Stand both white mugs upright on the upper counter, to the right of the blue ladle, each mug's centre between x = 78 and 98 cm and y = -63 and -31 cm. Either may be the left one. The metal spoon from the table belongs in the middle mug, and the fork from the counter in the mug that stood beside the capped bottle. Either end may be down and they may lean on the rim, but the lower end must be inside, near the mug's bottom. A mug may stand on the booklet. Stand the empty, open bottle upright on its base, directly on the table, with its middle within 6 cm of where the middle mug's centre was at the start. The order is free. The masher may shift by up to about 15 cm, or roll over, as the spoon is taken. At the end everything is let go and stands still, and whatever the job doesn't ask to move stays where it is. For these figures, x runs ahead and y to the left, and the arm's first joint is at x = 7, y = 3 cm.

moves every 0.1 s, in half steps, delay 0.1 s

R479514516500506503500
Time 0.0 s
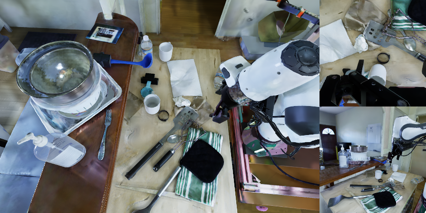C563 R550641320486596523469518407088e681579302

R458528532499514507500
R441538546497518509500
R433548558497522509500
R429550562499524510500
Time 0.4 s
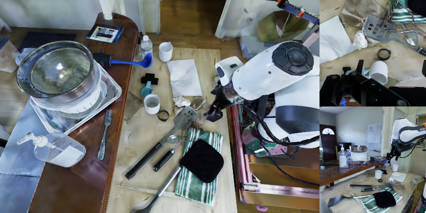C563 R545645323483596523463515408088e677576301

R430550561500524508500
R430550561500524508486
R430550561500522508486
R432550559500522508489
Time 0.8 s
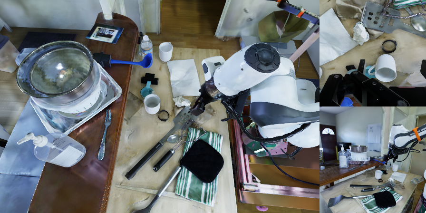C563 R535652330480595523453511413080e666569299

R429550559502520507484
R426548559500520506484
R426544556500518506484
R422544558500518506479
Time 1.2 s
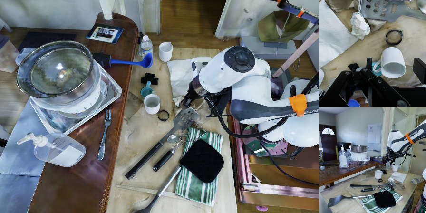C563 R526660338478595523444507417062e652563300

R419546558500516506487
R420546557501516504488
R419546555501516504500
R419546555500516506500
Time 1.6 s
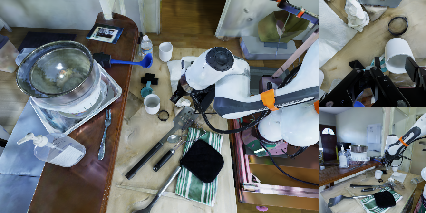C563 R517667346476594525438505422045e637559304

R422544552500514506500
R438534541500512503500
R445528536500510503500
R451522531501508504500
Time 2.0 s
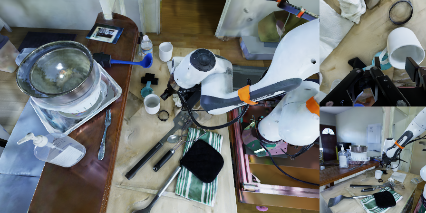C563 R508674352476594525432503426045e624558309

R455518529501506504500
R461518526501506504500
R466514523500506503500
R471512519
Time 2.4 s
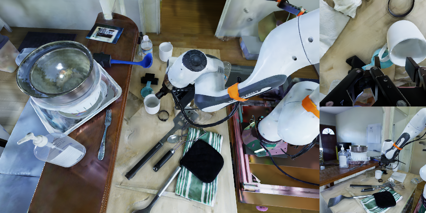C563 R503678355475593526430501428045e617558313

R473508519
R475506517503504503500
R475506517
R478506517
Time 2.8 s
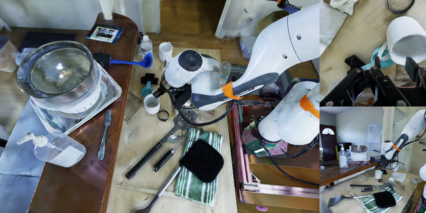C563 R501680357475593526429501429045e613559315

R482502513
R485500510
R489496509
R490496507
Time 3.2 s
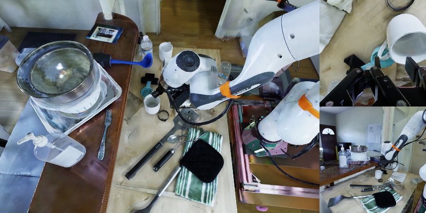C563 R500681358475593526429501430045e611559317

R490494507
R492494509
R493496507
R494498506
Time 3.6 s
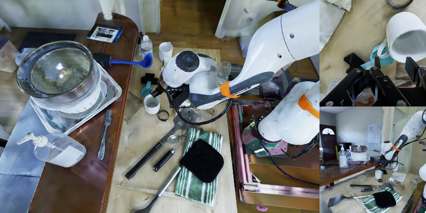C563 R499680358475593527429501430045e611559317

hold
hold
hold
hold
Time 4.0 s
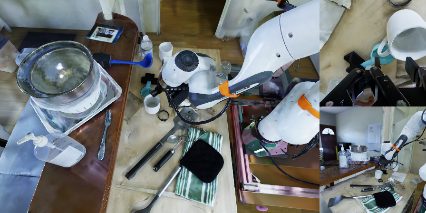C563 R498680359475593527428501430045e610560317

hold
R497530500
R493558502
R493560502
R493566502
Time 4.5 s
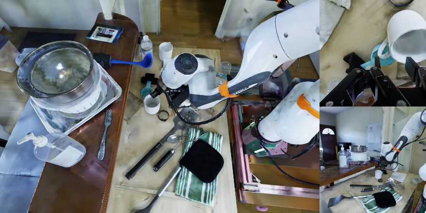C563 R498684359475593528428502430045e608560319

R493562502
R493552502
R494544503
R496530504
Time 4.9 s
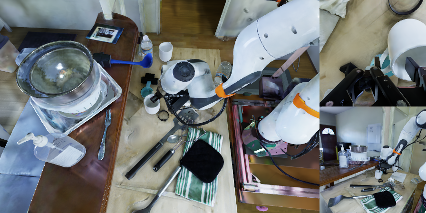C563 R498693359475593527429501430045e602562324

R497518506
R497508506
R499502504
R499500504500502500460
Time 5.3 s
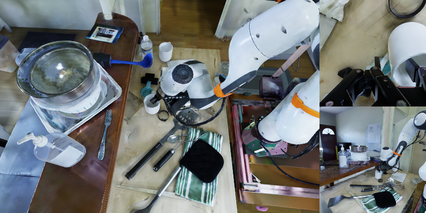C563 R497696359475593527428501430045e600563326

R500500503500500500460
R501500504500500500460
R501502501500500500468
R500502500500500500478
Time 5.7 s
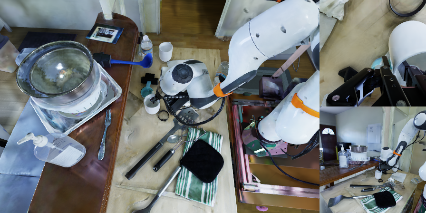C563 R497696359475593527428501431017e600563326

R501500499500500500488
R501502499500500500489
R503502500500500500489
hold
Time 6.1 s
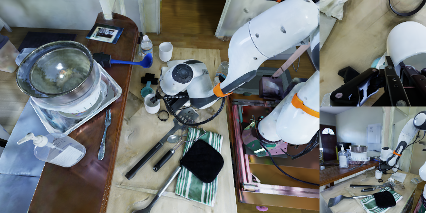C563 R497696359475593527428501431011e599563326

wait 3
R503486500
R503472500
R503444500
R503416500
R504418499
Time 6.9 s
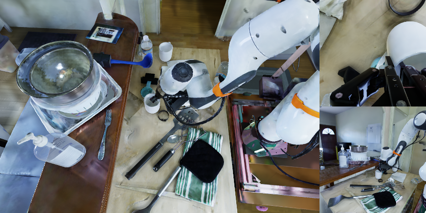C563 R497695360475593526428500431011e600563325

R507432496
R511454494
R513470493
R514478494
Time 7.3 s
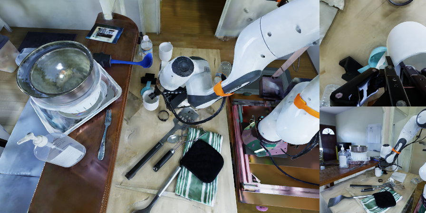C563 R496688360474593527428500431011e604562322

R511478494
R510478496
R508480497
R507488501
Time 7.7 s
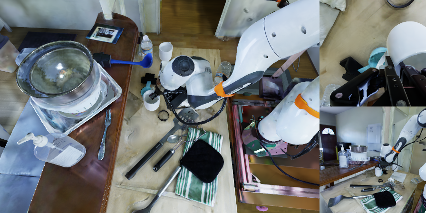C563 R497686359475593527428500430011e605561321

R504496504
R501502504
R497504503
R496504501
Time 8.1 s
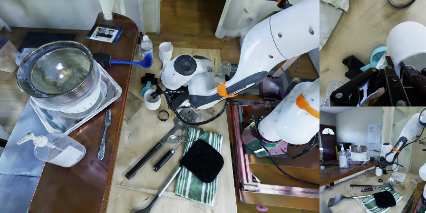C563 R498685359475593527428501431011e607560320

R493504499
R493504499
R493504499
R494504500
R494504500
R494502500
R494502500
R493500502
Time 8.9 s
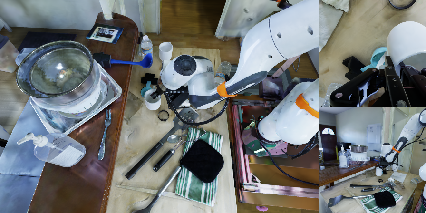C563 R498685359475593527428501431011e607560320

R493498502
R493498502
R494498500
hold
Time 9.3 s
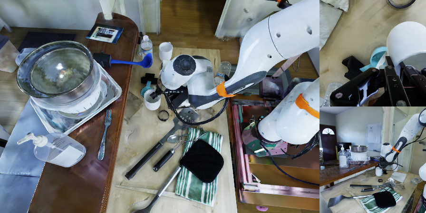C563 R497685359475593527428501431011e607561320

hold
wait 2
R490462502
R482422505
R468390513
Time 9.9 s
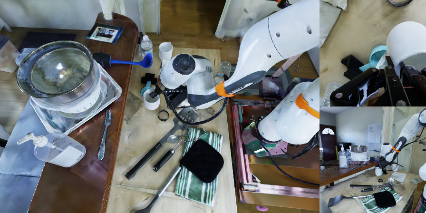C563 R496684360474593526428499431011e607560320

R464370520
R459368530506500497490
R457376539506500497490
R456390555
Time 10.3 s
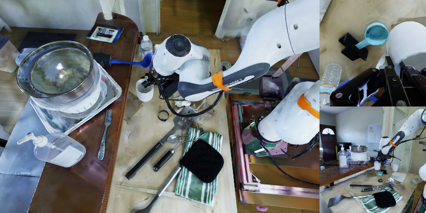C563 R488666364472592527428499431011e610560318

R454400567
R456412586501502496490
R454424600500502494490
R458446604500504494490
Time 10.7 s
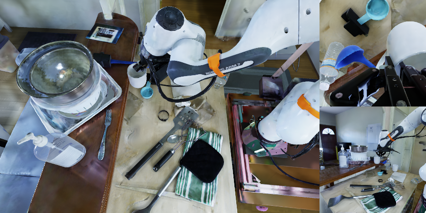C563 R481650373472591529428500431011e609560319

R461462601498504493490
R466474590497504494490
R469482587497504494490
R470484588497504494490
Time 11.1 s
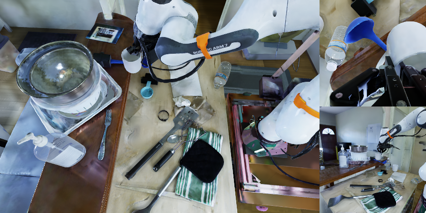C563 R476643387473591530426500432011e603562324

R473488585497504494490
R472492590497504494490
R470498594497504494490
R470502588499504496490
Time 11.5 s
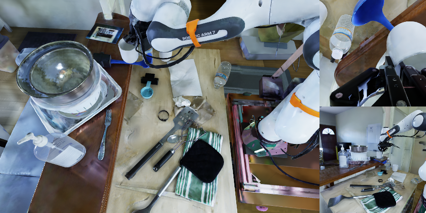C563 R472640400474591531425500434011e597565330

R466510590497506494490
R463516590497506494490
R463518587497506494490
R456524586496508496490
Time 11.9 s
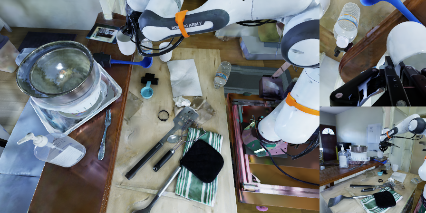C563 R468641412475592531423500436011e591570337

R452528584496508496490
R450530577496508496490
R450536563497508494490
R454540550497508494490
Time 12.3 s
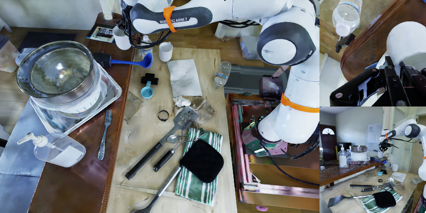C563 R462645424476592531420500440011e583578344

R458538537499508496490
R465532527499508496490
R472526520499508496490
R479518516500508494490
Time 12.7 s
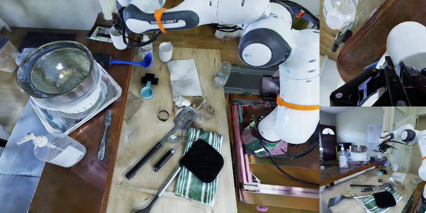C563 R456650429477593530419499441011e576586349

R487516510501508496490
R494518506501506496490
R500516503501506496490
R503516503501506496490
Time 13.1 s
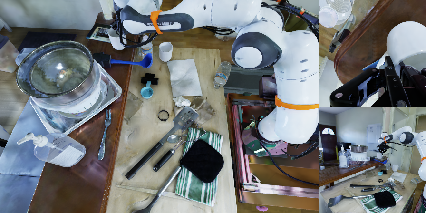C563 R454653430477593530418499442011e573590350

R503518503501506496490
R503516503501504496490
R501512501503504497531
R501508501503504497531
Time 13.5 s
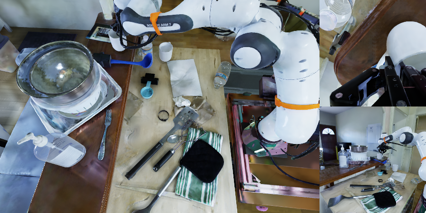C563 R454655430478593529418499443012e573591351

R501506501503504497530
R504510501503504497520
R506514500501504496511
R506514500501504496500
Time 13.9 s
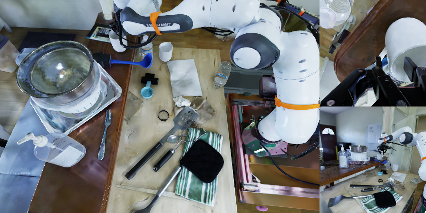C563 R454654431478593530418499443042e573591351

R504514499
R506510500
R506506500
R504502501
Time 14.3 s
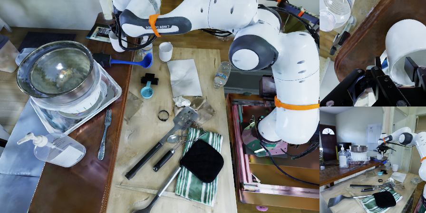C563 R454656431479593531417500444043e572591350

R504498501
R504498501
R503498500
hold
hold
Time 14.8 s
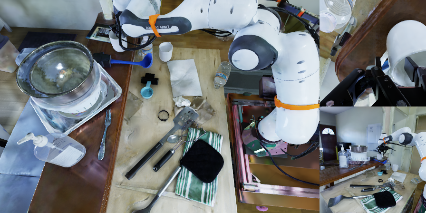C563 R454656431480593531417500444043e572592350

hold
hold
hold
hold
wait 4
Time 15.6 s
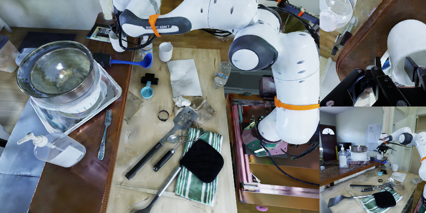C563 R454656431480593531417501444043e572591350

R510464501
R520426502
R550426509501502501500
R575444514503504503500
R595472517503506500500
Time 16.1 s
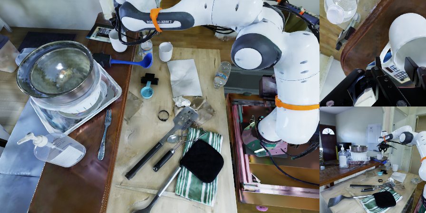C563 R457647432480592532416501446043e574589349

R609498517504508501500
R611512515506510503500
R613518512507510504500
R615528508509514506500
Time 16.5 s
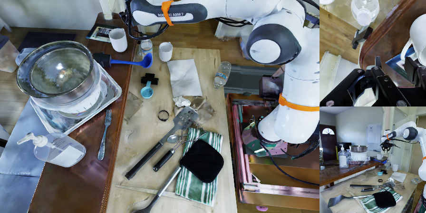C563 R469645437482592535413502450043e582580347

R613532507509516506500
R610538504510516507500
R606546502510518507500
R602552501511520508500
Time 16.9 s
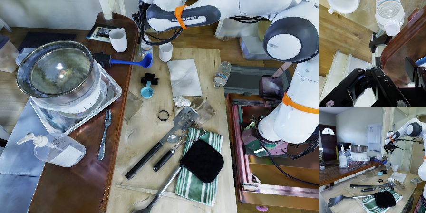C563 R483649440484590541409503458043e589574343

R598556500511522508500
R592560500511522508500
R586564497511524508500
R581564497511524508500
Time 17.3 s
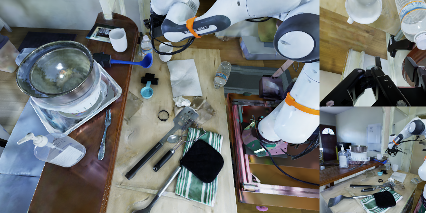C563 R497658443489587548405504469043e594570341

R578566497513524510500
R575566497512522511500
R569562497510520510500
R551544493506514508500
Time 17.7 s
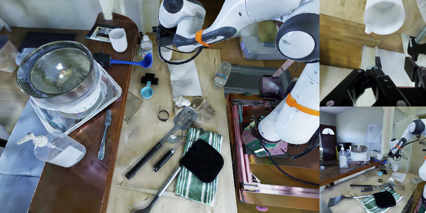C563 R508668445494583556402505483043e595569340

R541536492504512507500
R532530492503510508500
R531530494503508508500
R528530494503506508500
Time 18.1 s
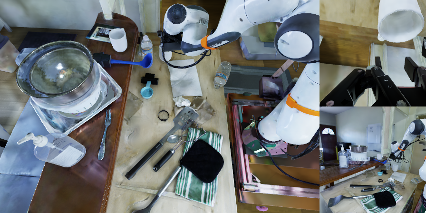C563 R515674446498581559400504491043e595569340

R523528494502504507500
R517524494502502507500
R513522493500502506500
R511522494
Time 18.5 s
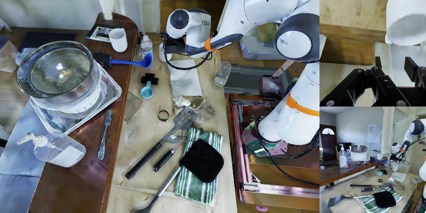C563 R518677446500579561400503495043e595569340

R511524494500502506500
R510524496
R506522494
R501516493
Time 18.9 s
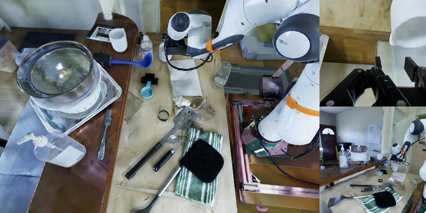C563 R520678446501579562400503498043e595569340

R498512493
R498510493
R498510493
R498510493
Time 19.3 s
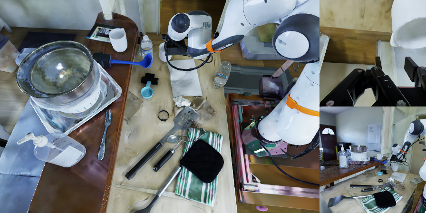C563 R521679446501579562400502498043e595569340

R498510493
R499506496
R499504499
hold
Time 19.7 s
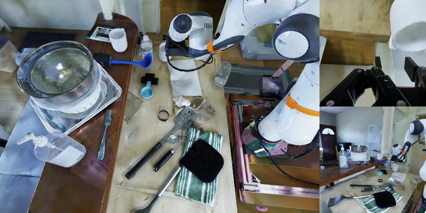C563 R521680445498579561400501497043e595569340

hold
hold
R493528504
R487558507
R487560507
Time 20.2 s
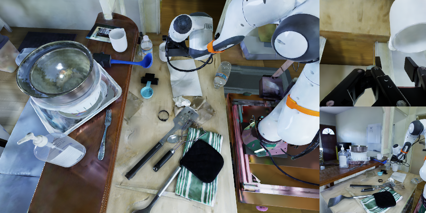C563 R520682445498579561400500496043e594570340

R487562510
R489556514
R488544516
R488538516
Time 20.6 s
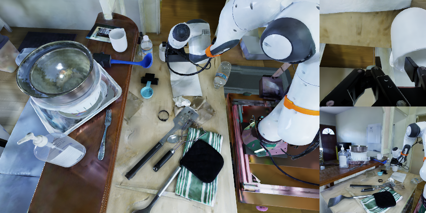C563 R520692444498580560400501497043e589573343

R489524514
R489514514
R489504514
R490498513
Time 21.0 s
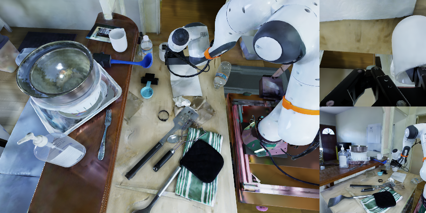C563 R520696445498580560400501497043e587575344

R492498511503500500460
R492496511503500500460
R492498511503500500461
R494500509501500499471
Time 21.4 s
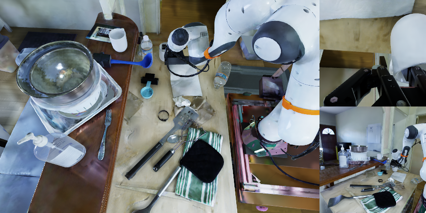C563 R519696445498580560400500497024e586576344

R497502506501502499481
R500502506501502499488
R501502504501502499488
R501502501501502499488
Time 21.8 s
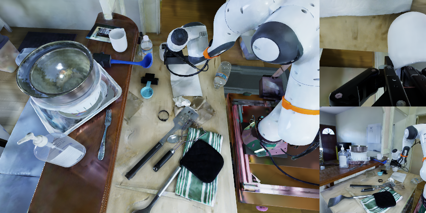C563 R519696446498579561400500496013e586576345

hold
hold
hold
hold
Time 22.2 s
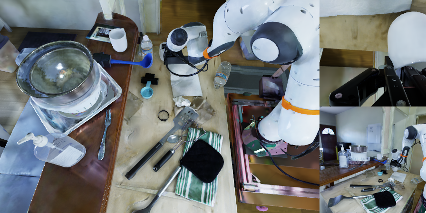C563 R519696446498579561400500497013e586576345

R503486500
R503472500
R503444500
R501416499
